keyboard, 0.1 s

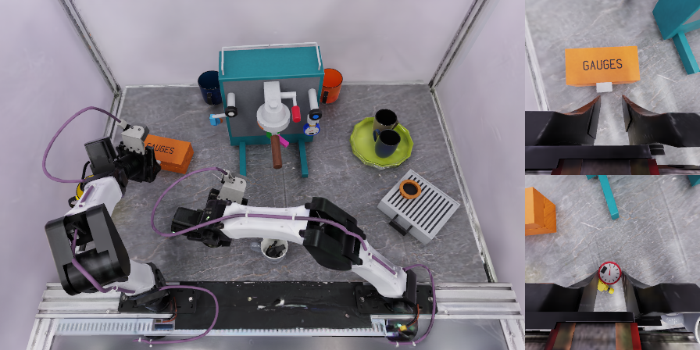R -123 887 383, 9 65 75, 95 17 -26, 45. L -346 860 522, 26 60 76, 95 -3 -30, 40. Camera 952, -2 87 49, 100 2 0

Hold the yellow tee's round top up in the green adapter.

R> a2 r15 s4 i1 q5 j1 x45 L> d17 r12 s10 i1 e5 l1
